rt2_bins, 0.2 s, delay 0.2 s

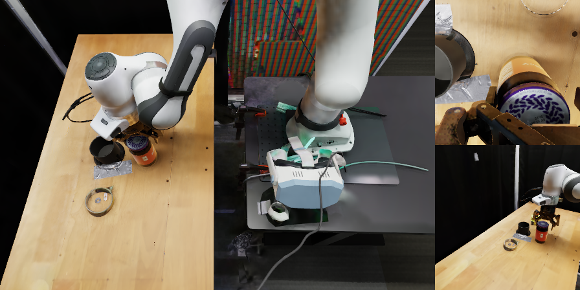R 529 107 97, 1 -1 -100, -99 -16 -1, 87. Camera 266 491 865, 3 -45 -89, -100 -6 0

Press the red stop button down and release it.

0 128 128 140 128 128 128 0
